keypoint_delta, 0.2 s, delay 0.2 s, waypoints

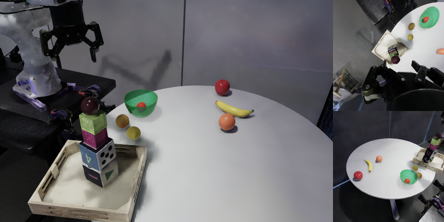R -239 314 668, 0 100 0, 85 0 52, 88. Camera 721, 0 57 82, 100 0 0

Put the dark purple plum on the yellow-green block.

done
